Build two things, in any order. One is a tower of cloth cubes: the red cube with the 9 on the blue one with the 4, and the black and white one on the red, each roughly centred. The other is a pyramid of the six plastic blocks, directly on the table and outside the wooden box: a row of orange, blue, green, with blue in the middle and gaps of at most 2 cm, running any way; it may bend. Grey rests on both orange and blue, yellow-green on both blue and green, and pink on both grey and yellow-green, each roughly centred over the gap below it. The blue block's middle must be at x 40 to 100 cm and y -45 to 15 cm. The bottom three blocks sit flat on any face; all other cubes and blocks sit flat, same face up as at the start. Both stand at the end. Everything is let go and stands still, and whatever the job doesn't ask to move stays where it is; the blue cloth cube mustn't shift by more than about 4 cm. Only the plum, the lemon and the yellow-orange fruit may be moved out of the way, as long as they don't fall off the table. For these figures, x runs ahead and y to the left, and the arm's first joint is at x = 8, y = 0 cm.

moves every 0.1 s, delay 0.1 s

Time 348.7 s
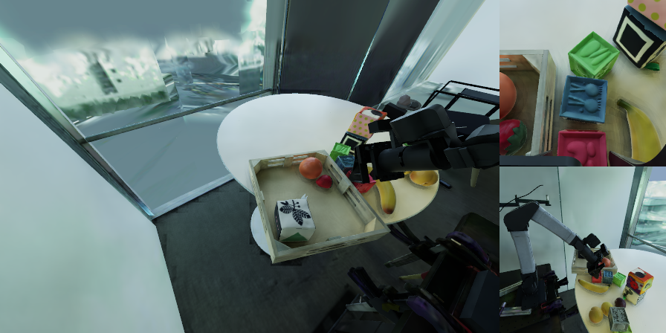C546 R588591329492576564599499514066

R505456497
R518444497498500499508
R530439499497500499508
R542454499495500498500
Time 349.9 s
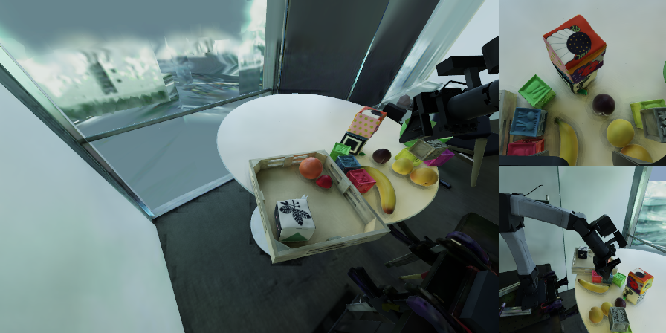C546 R618564338496579561599498510074

R534499503493495499500
R528499500494497499500
R526499499494496499500
R526500499493495499500
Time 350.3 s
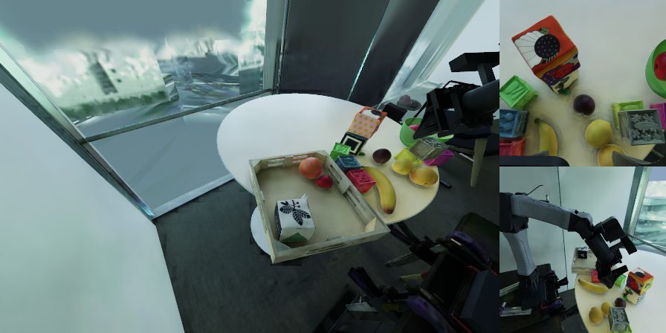C546 R629562342496581558599498510074

R533499503493495500500
R528500500494497500500
R527500499494497500500
R524500498494496500500
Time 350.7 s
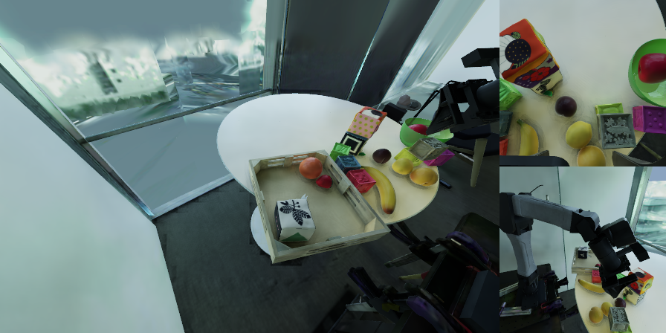C546 R640561345497583556599497510074

R526499501494496500500
R524500499494497500500
R519507497494497500500
R512511495494497501500
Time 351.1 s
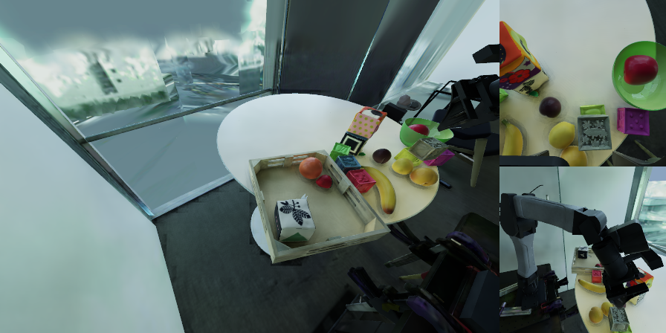C546 R649560348496584554599497511074

R509514495494497501500
R508513496495498501500
R507509497497498500500
R504506497
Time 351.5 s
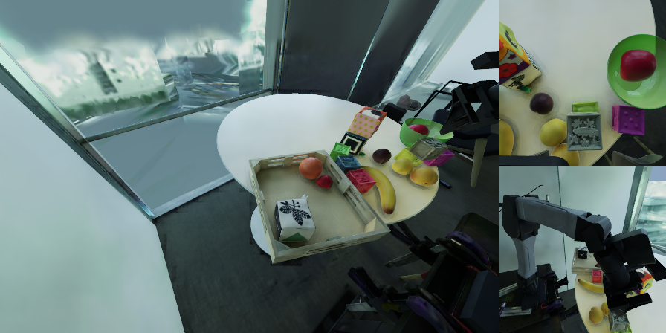C546 R652564348496586551599498513074

R502506498
R500509498
R500512498
R500514498
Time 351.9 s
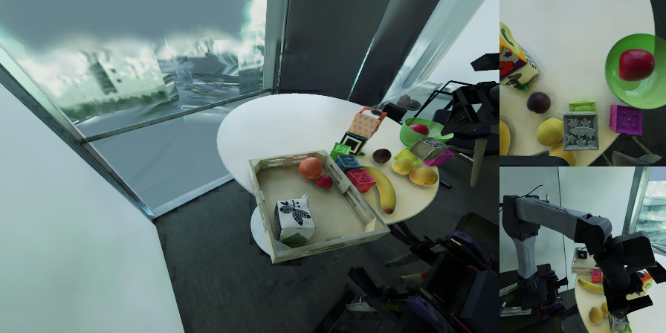C546 R653564348496586551599497514074

R499514496497499501500
R499512496497499501500
R498510496497500501500
R498509496
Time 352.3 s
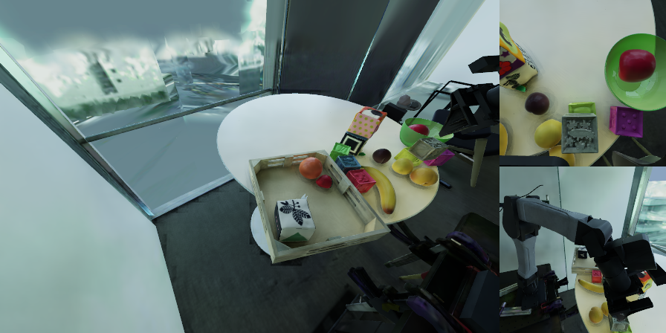C546 R653565349495586551599497514074

R498509495
R498509495
R498508495
R499505497
R499502499
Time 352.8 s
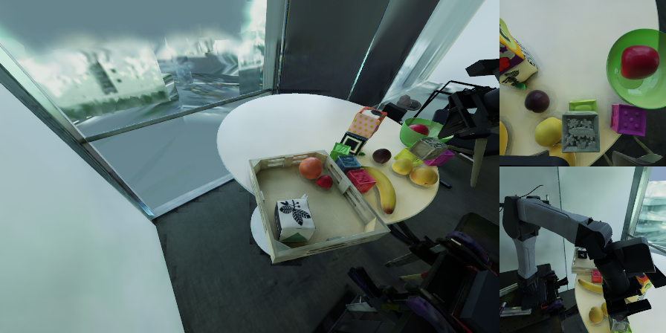C546 R653567348495587549599498514074

hold
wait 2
R499509502
R498518506
R498530510
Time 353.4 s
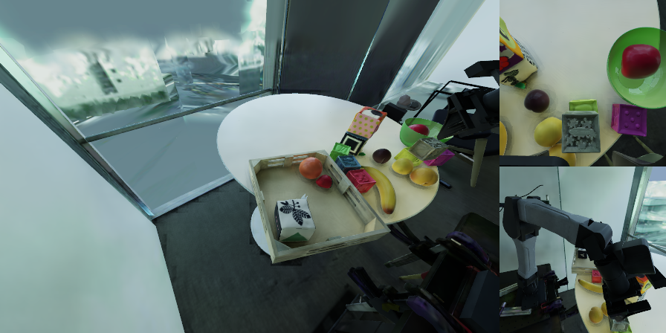C546 R653569348495587549599498514074

R497536515501499500500
R498531516
R498522517503500500500
R498508515505500499500
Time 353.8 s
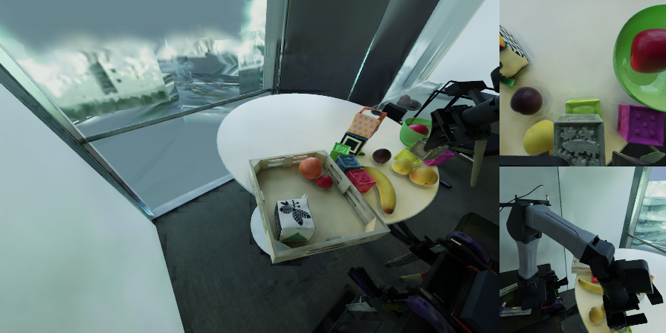C546 R653581349494589545599499514074

R498499513505500499500
R497496508504500499500
R497496506
R497496504
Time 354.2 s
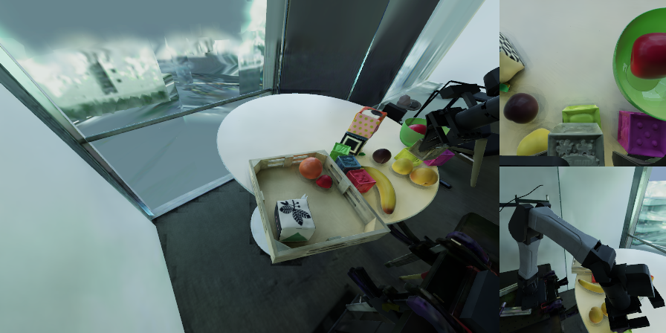C546 R653582352495588548599499514074

R497497503
R498497502501500500468
R500497501501500500468
R501497501501500500481
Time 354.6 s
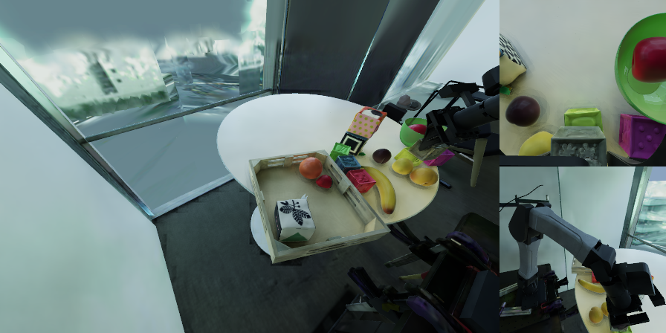C546 R652582352494587549599499514047

R501498500
R501498500
R501498500500500499495
R501489500500500500505
R500481500
R492466498
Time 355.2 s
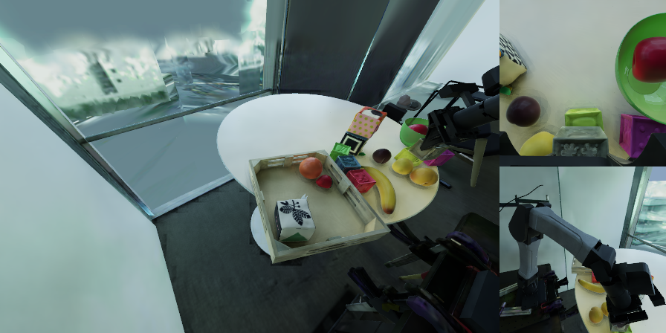C546 R652581352494587548599499514047

R484453496
R471456492501500499490
R461463487
R458472484
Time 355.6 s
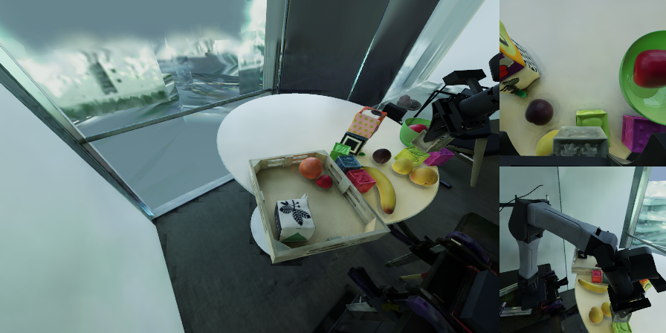C546 R645571352493586550599498516046

R458485483
R460494481498503500490
R461500480497503500490
R475499486498503500490
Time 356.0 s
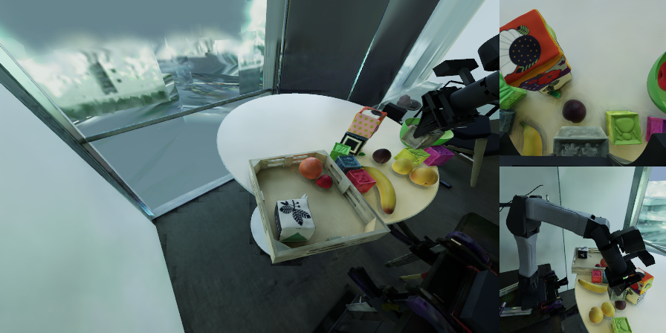C546 R629568348492587549598499518046

R475496490500504500490
R472495490501504499490
R465495488501503499490
R471494491
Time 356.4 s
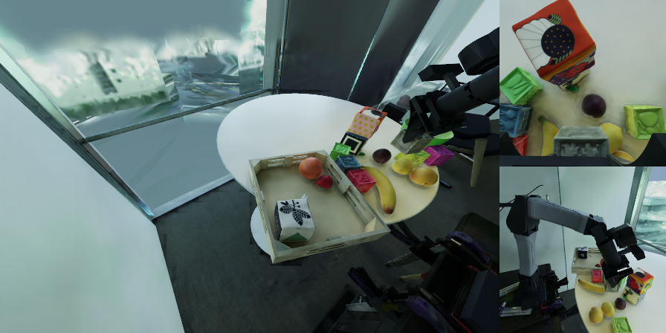C546 R620569344493588547598499518046

R471493493502503500490
R471494492502504500490
R466494491502504499490
R473494493502503500490
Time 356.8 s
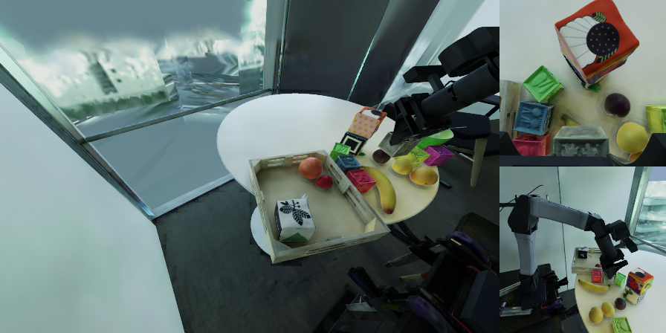C546 R608569342492588547598499518046

R471494492502503500490
R471494493502504500490
R470495493502504499490
R473495494502503500490
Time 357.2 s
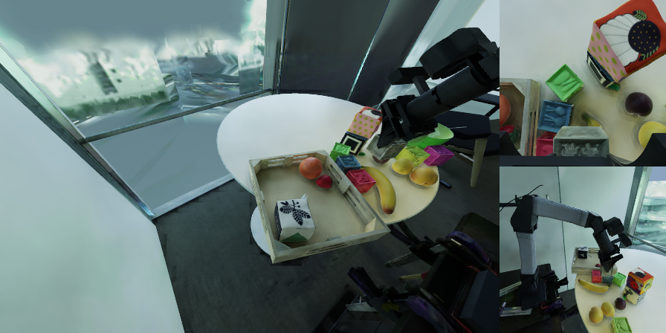C546 R597569339492588548598499519046

R479500497502503500490
R486504500502504500490
R490507502501503499490
R491510502501503499490
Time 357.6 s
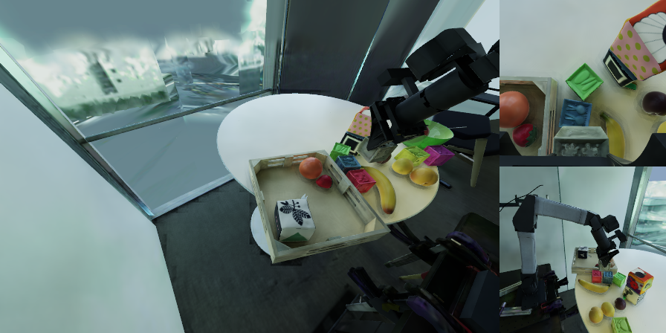C546 R591569337491587549598500518046

R491512500
R493513500
R497514501
R499514502
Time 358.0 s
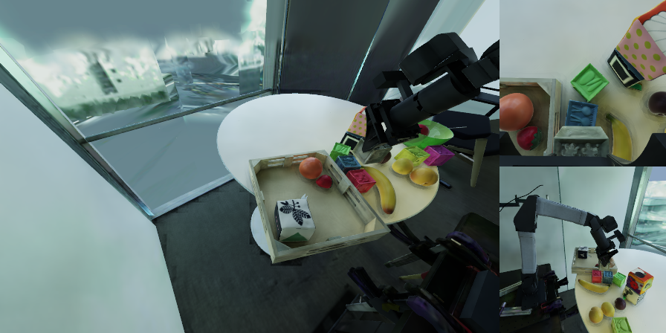C546 R588570336491586550598500517046

R499515502
R499515502
R499512502
R499509502
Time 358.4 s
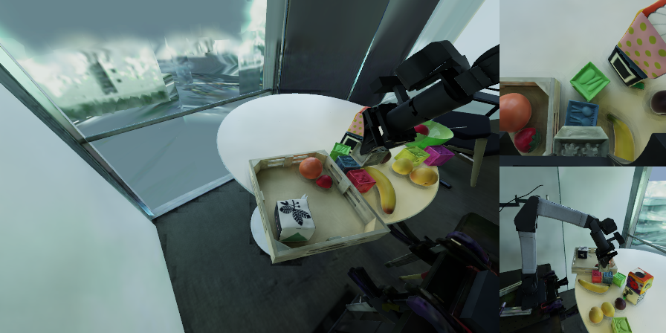C546 R588573336492587550599500517046

R499507503
R499506502
R500506502
R500506501
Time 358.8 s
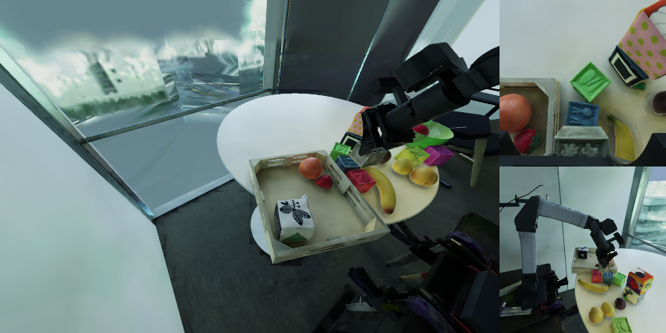C546 R588573337492586550599500517046

R500506501
R500503501
hold
hold
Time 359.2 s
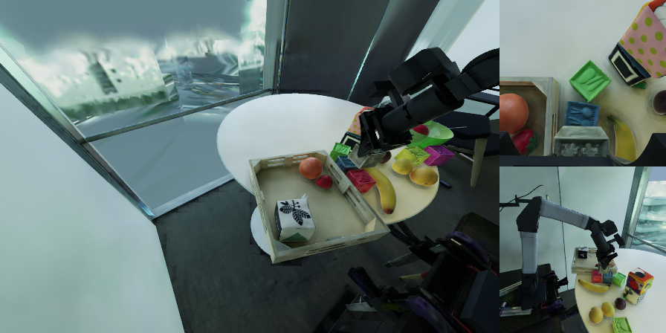C546 R588575337493587549599498516046

hold
R500505500500499500507
R500510500
R500515499
R500517498
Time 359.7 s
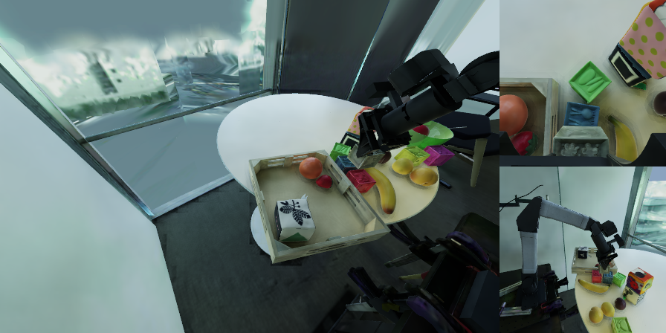C546 R588577337493587549599498516047

R499515499
R499512499
R499507500
R499503500
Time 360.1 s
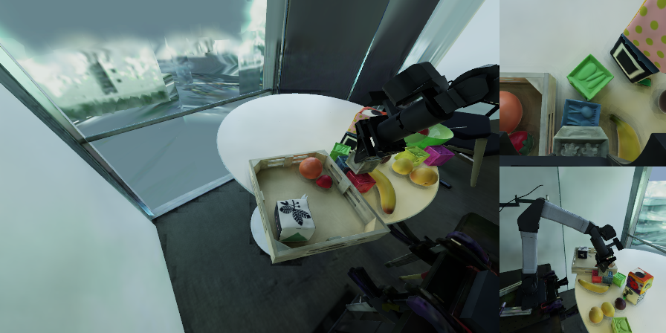C546 R588581336494587549599498516047

hold
hold
hold
hold
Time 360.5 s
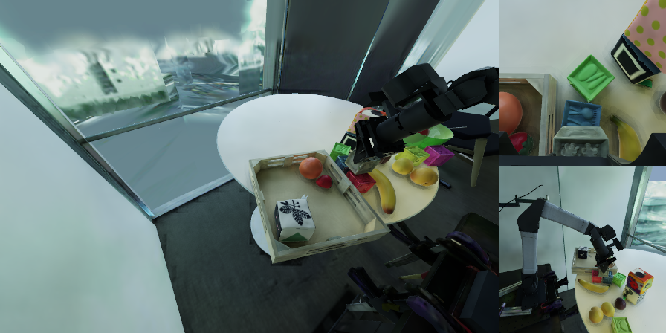C546 R588581337493587549599498516047

R500501499500499500528
R500501499500499500528
R500501499499499500518
hold
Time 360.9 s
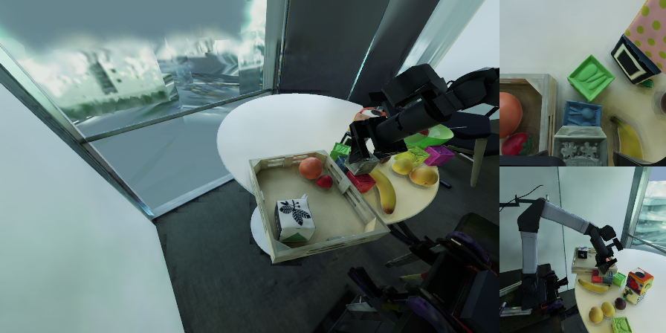C546 R588581337493587550599498516075

hold
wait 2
R500491499
R500483499
R501465499
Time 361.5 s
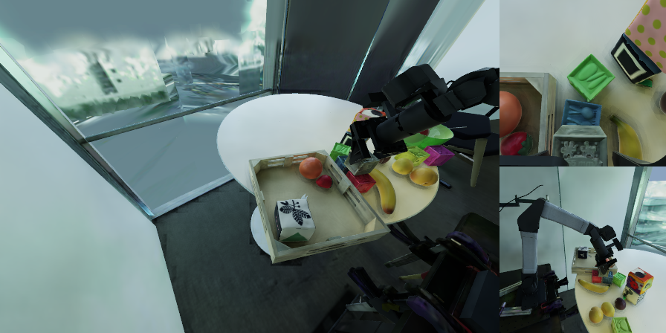C546 R588581336494587549599498517074

R500449501
R509436501
R518431500
R533453498
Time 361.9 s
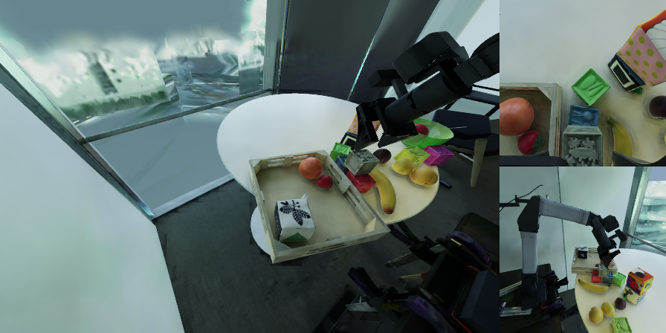C546 R587564339492586551598499518074

R546476499498499498500
R553496498496499498500
R536500496497498498500
R531503498499497500500
